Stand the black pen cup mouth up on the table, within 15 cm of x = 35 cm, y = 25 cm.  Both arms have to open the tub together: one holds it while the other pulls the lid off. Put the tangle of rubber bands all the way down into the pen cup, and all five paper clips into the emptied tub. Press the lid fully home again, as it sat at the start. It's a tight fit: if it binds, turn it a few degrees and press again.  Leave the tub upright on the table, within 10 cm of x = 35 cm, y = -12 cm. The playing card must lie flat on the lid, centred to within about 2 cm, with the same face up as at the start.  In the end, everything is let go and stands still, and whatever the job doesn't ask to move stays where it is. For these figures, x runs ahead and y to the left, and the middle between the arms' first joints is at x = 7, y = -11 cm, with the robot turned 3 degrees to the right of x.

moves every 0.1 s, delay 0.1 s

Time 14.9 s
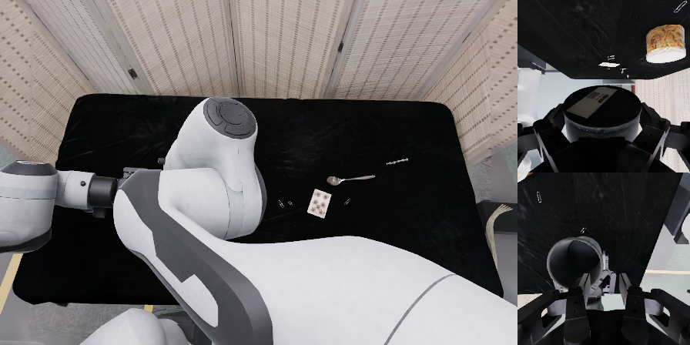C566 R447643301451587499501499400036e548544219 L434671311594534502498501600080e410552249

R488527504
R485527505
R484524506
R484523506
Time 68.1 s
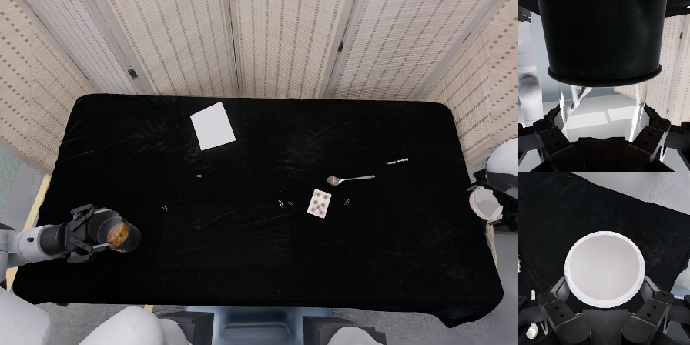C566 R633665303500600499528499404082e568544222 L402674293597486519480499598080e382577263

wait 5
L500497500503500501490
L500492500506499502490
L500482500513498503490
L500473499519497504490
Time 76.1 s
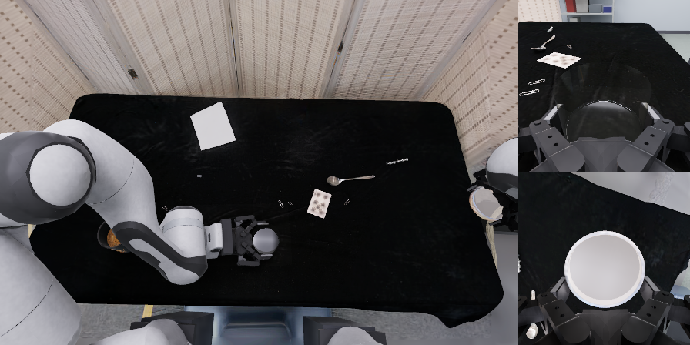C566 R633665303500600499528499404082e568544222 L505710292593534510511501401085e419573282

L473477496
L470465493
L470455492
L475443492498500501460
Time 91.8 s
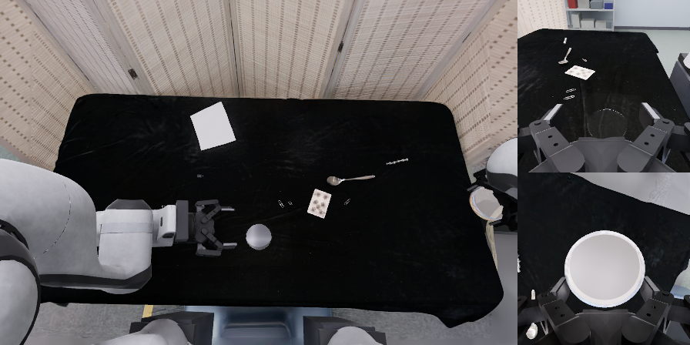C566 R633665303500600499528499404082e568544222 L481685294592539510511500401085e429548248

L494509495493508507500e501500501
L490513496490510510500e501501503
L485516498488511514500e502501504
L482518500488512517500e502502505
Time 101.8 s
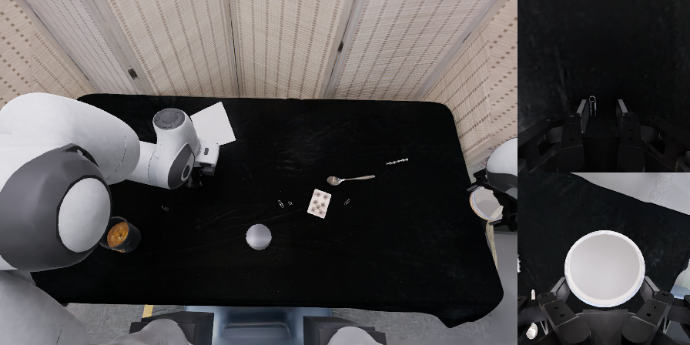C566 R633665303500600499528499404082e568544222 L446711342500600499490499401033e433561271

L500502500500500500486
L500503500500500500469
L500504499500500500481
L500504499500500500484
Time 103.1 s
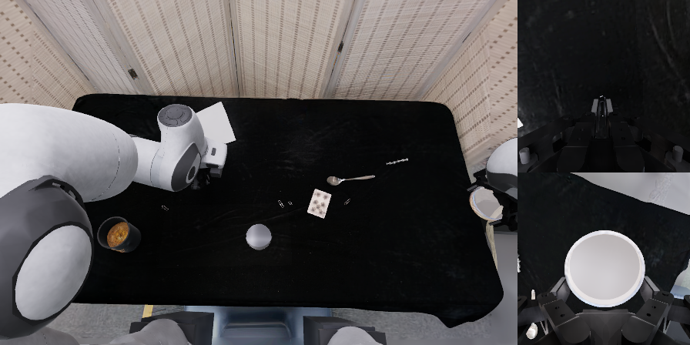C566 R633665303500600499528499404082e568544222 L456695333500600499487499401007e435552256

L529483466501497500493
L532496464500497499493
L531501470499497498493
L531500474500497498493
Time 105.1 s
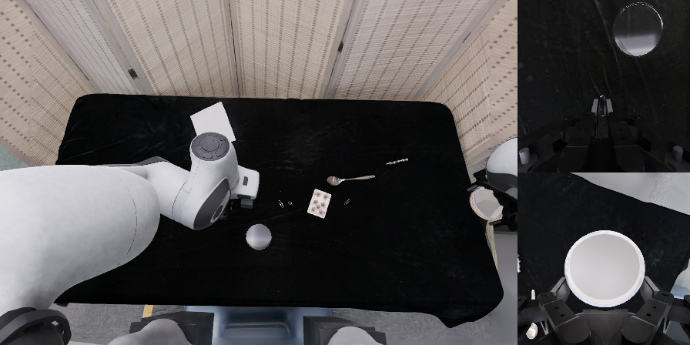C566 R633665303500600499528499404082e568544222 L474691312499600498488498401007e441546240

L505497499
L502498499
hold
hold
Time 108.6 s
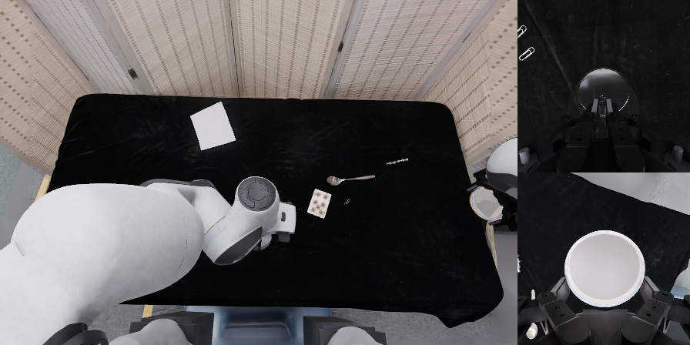C566 R633665303500600499528499404081e568544222 L495701294500600500491500400007e447548244

L507507502499501500514
L508502503500502500511
L508501503500502500511
L507501502
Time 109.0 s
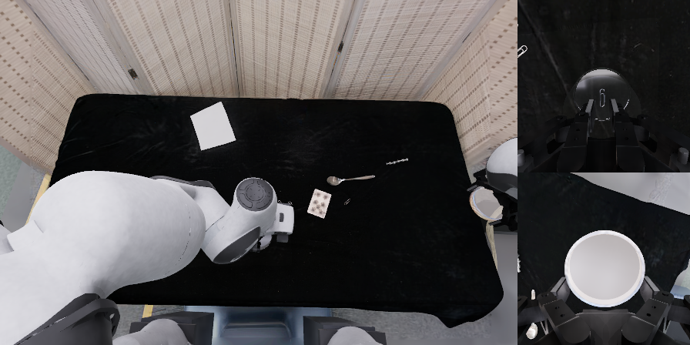C566 R633665303500600499528499404081e568544222 L495703294500600499491499400018e447549247

L505502501
L503502500
L501503500
L499502500
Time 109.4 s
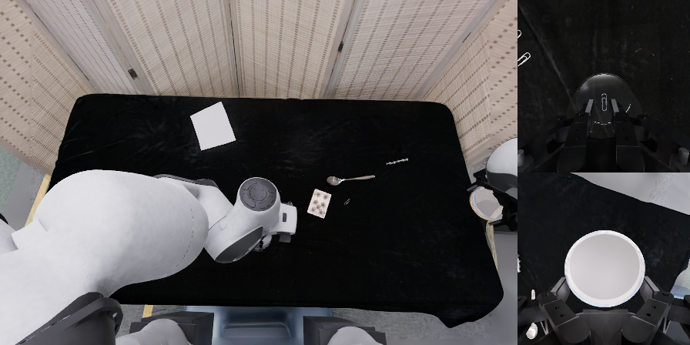C566 R633665303500600499528499404081e568544222 L497703294501600499489500401018e447550248

hold
hold
hold
hold
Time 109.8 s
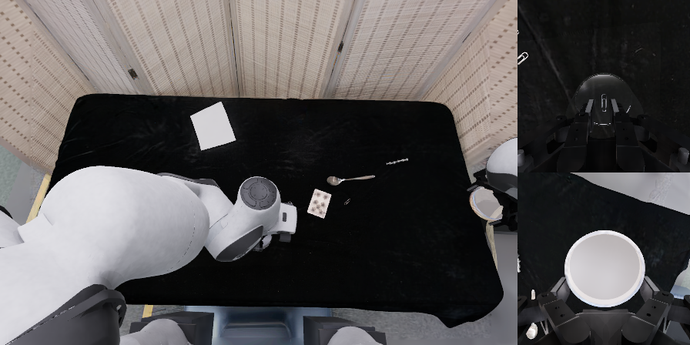C566 R633665303500600499528499404081e568544222 L497703294500600499490499401018e448550249

L500491500
L500483499
L498468500
L495455500
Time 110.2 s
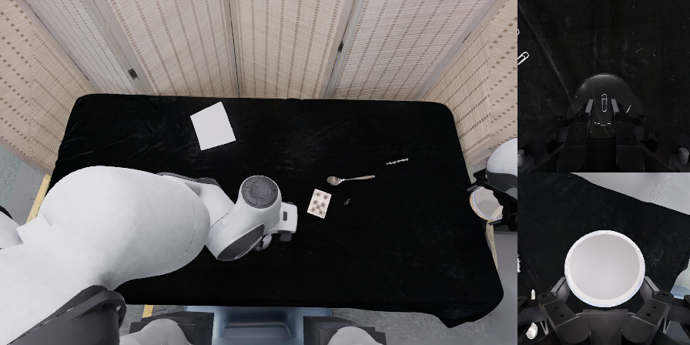C566 R633665303500600499528499404081e568544222 L498702294500600497491497400018e447549246

L479453505502505500515
L464457509503508500515
L464470507503507500513
L456484506503508500500
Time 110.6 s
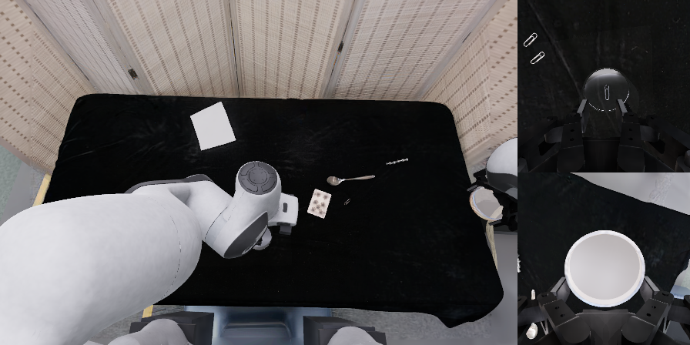C566 R633665303500600499528499404081e568544222 L494691298500600498486498401033e445546236

L452494505502509500500
L448499506501510500500
L445500509501511499500
L445498510501511499500
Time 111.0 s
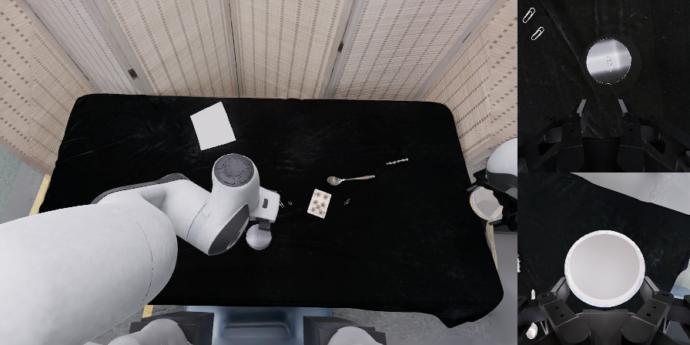C566 R633665303500600499528499404081e568544222 L481690301499600498477497403033e442545232

L446497511502511498500
L447496510503511498500
L448496510503511498500
L449496509503511499500
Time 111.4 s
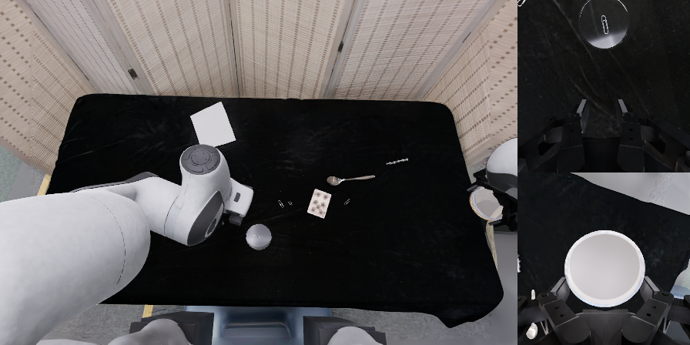C566 R633665303500600499528499404081e568544222 L467691305499600497466497406033e439545233

L449498509503511499500
L448499510503511499500
L451500509503511499500
L451505509503510500500
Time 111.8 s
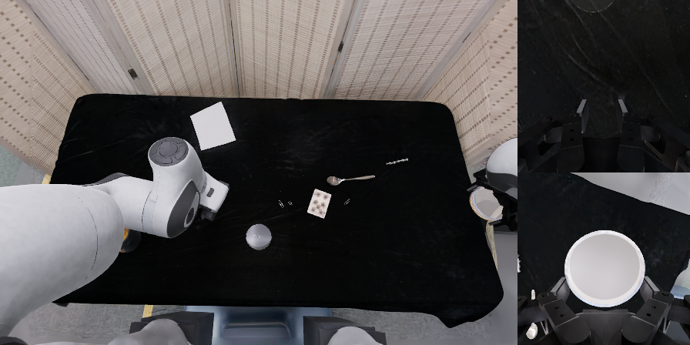C566 R633665303500600499528499404081e568544222 L453691309500600497458497409033e436545234

L452510509503510500500
L459512508502508500500
L460518508502508500500
L460522509501507499500
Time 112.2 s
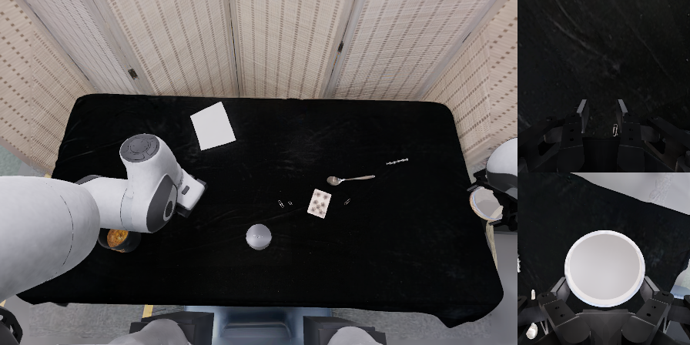C566 R633665303500600499528499404081e568544222 L440693312499600499451498413033e434545237

L465521510501506499500
L466521511501505499500
L470518512501505500500
L473516512501505500500
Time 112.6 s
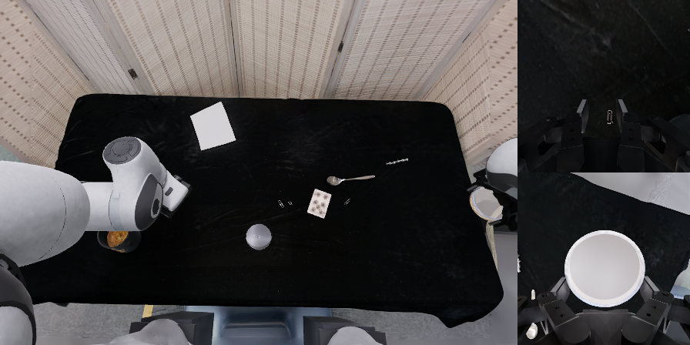C566 R633665303500600499528499404081e568544222 L430698314500600498448499415033e431547243

L477513511501505500500
L480511509502504499500
L486508507502504499500
L488506506502503499500
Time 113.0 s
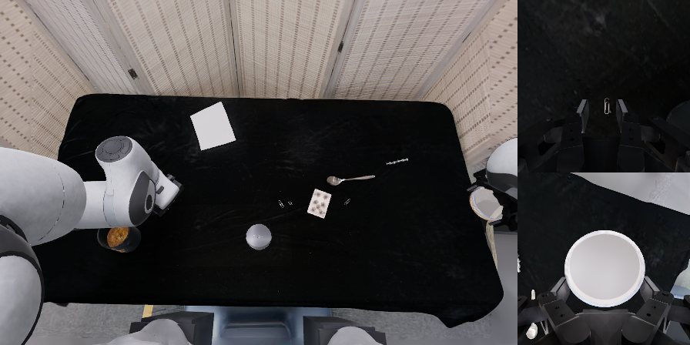C566 R633665303500600499528499404081e568544222 L424701316500600498446498416033e430548248

L490505505502503500500
L489505506502503500500
L488505506502503500500
L487506505502503499500
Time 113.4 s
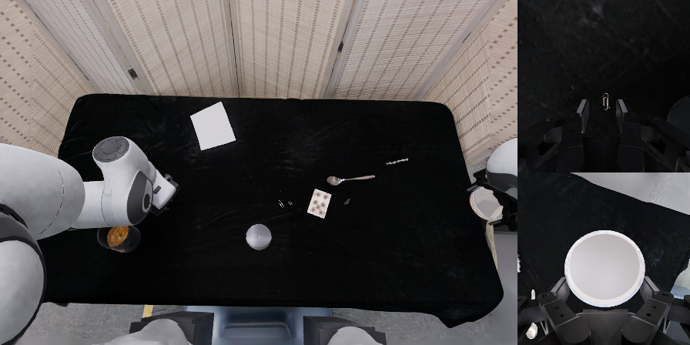C566 R633665303500600499528499404081e568544222 L422703317499600498445498417033e429549250

L488505505502503499500
L491504504
L494503504
L497502503
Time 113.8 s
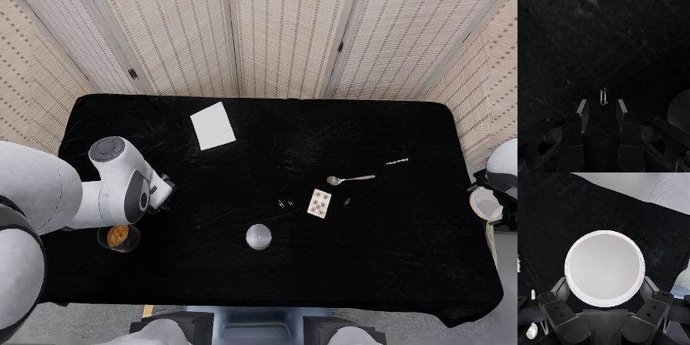C566 R633665303500600499528499404081e568544222 L420704317500600498444498417033e428550252

L498501503
L498501502
hold
hold
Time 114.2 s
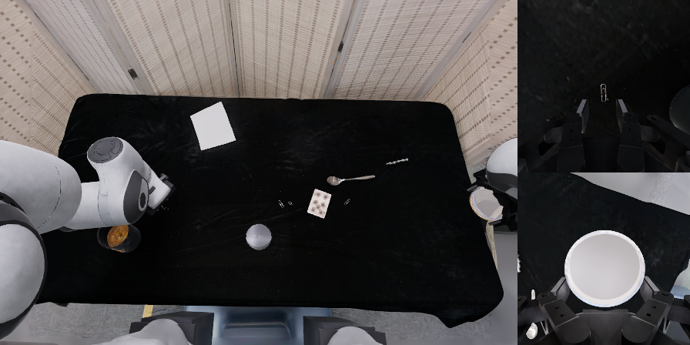C566 R633665303500600499528499404081e568544222 L419704318500600500443499418033e427550252

L503500500
L503500500
L502500499
hold
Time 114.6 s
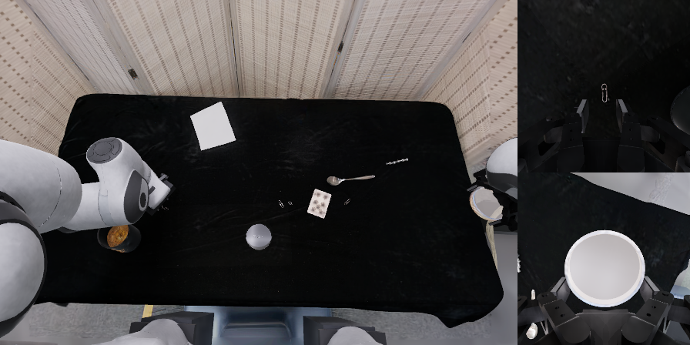C566 R633665303500600499528499404081e568544222 L420704318500600500443500418033e427550253

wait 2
L500501498
L501503498500499500500
L502506497
L502508496500498501500
L503509495
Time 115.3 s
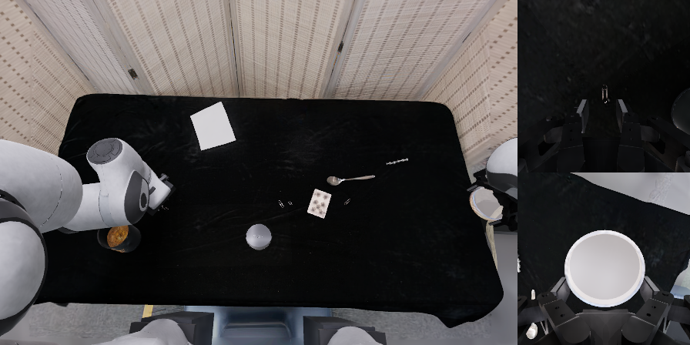C566 R633665303500600499528499404081e568544222 L420705318500600500443500418033e427550253

L503509495500497501500
L504509495500497501500
L504508496500497501500
L504507497
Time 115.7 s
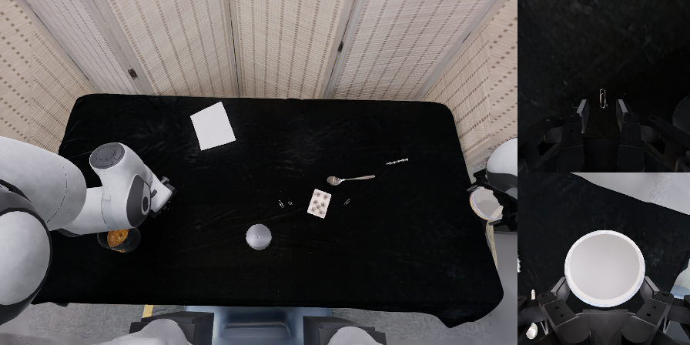C566 R633665303500600499528499404081e568544222 L420708317501600500444500417033e427551256

L504507498
L504507498
L503507499
L503506499
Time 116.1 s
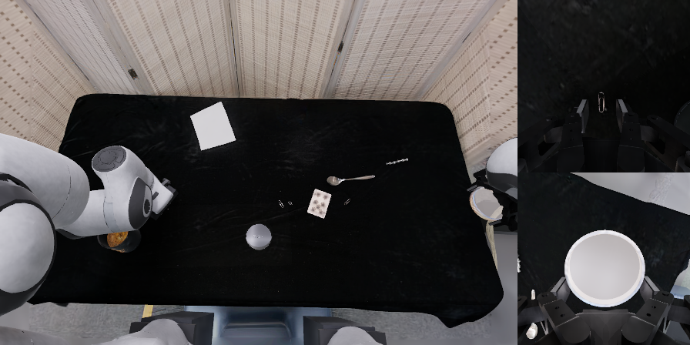C566 R633665303500600499528499404081e568544222 L420710317501600500445500417033e426552257

L503506500
L503506500
L503506501
L503506501
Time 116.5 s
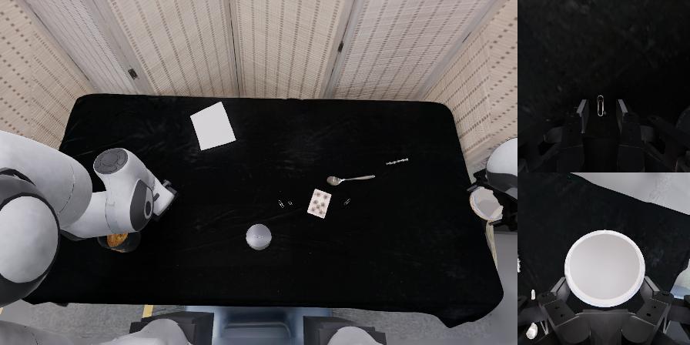C566 R633665303500600499528499404081e568544222 L420711316501600500445501417033e426553259

L500500500500500500500
hold
hold
L500499500
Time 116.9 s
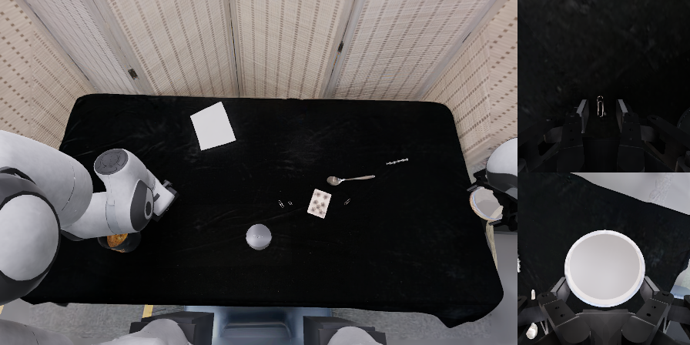C566 R633665303500600499528499404081e568544222 L420711316501600500445501416033e426553259

L500498499
L500497499
L500496499
L500495498
L500495498
L500496498500500500485
L500497498500500500485
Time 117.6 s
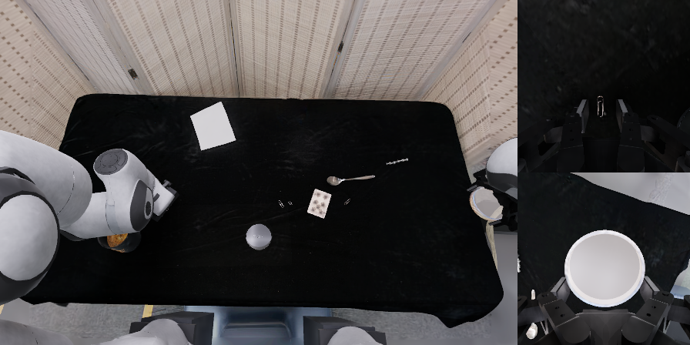C566 R633665303500600499528499404081e568544222 L420711316501600500445501416031e426553259

L501497499500500500469
L504499501500501500482
L504499501500501500484
L503499501500501500493
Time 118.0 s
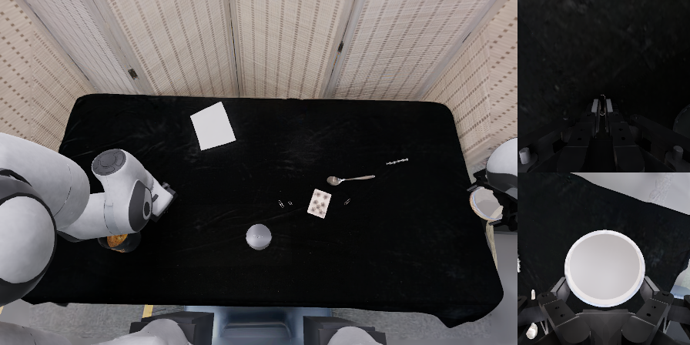C566 R633665303500600499528499404081e568544222 L420711316501600500445501416007e426553258

L502493501500500500493
L501487501500500500493
L518470495
L535454490
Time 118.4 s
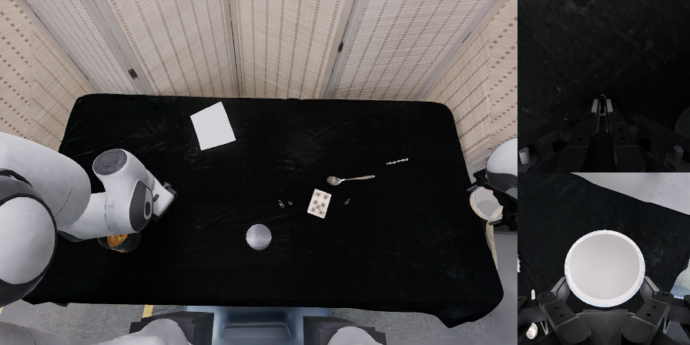C566 R633665303500600499528499404081e568544222 L421710316501600500445501417007e427552256

L550439484
L559430478
L544443479
L539461477
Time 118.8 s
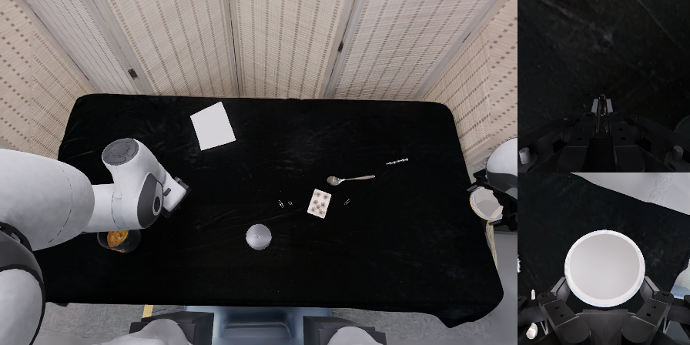C566 R633665303500600499528499404081e568544222 L436696314502600500444501417007e432547243

L536479477
L539491476
L536496479
L534496482
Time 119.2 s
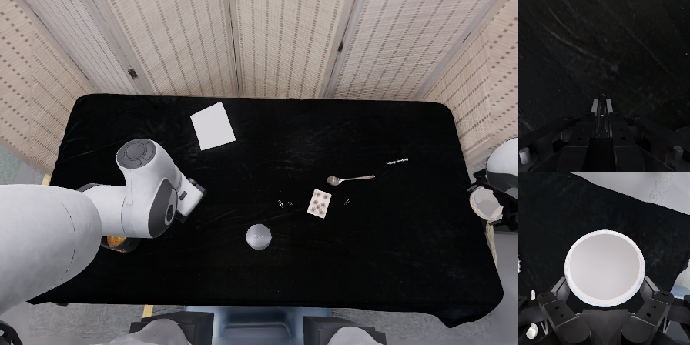C566 R633665303500600499528499404081e568544222 L447692310502600500444501417007e436544233

L529495485
L525493487
L521493488
L517493489
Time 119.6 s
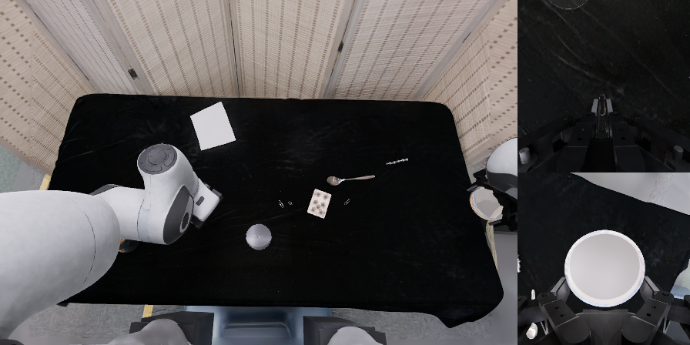C566 R633665303500600499528499404081e568544222 L455692307502600500444501417007e437544232

L514493490
L512492490
L511492491
L510492491
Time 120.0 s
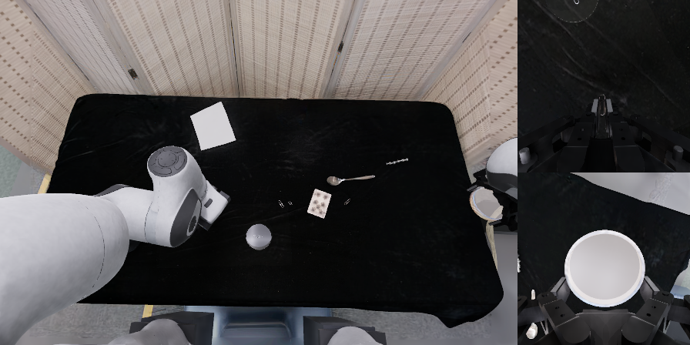C566 R633665303500600499528499404081e568544222 L459692306502600500444501417007e438544232

L510492491
L508492491
L506492492
L503492493
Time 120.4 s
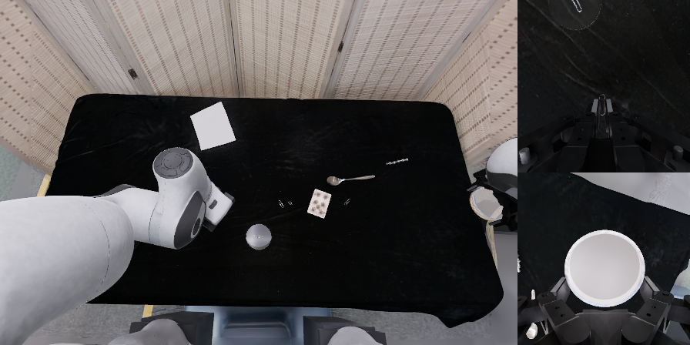C566 R633665303500600499528499404081e568544222 L461692305502600500444501417007e439544232

L501492493
L501493493
L501493493
L501493494
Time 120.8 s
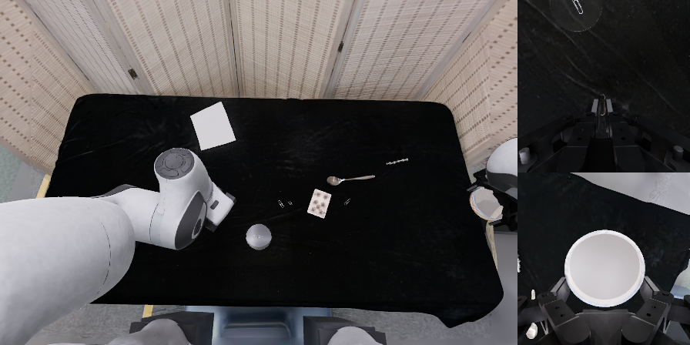C566 R633665303500600499528499404081e568544222 L461692305502600500444501417007e439544230

L500494495
L499496497
L498499499
L498501500
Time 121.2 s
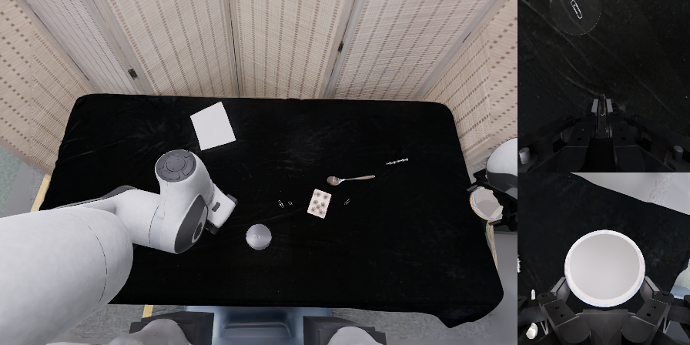C566 R633665303500600499528499404081e568544222 L462690303501600501445501416007e439544227

L499502501
L500503502
L500502502
L501502502
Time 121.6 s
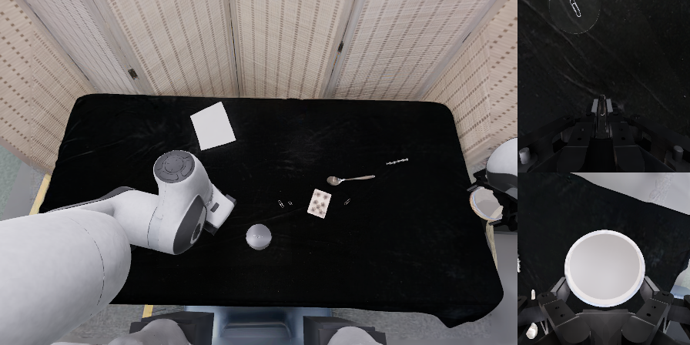C566 R633665303500600499528499404081e568544222 L461690303501600501446501416007e439544227

L501503501
L501503501
L501503501
L501503501
L501502502
L501502502
L501501503
L501500503
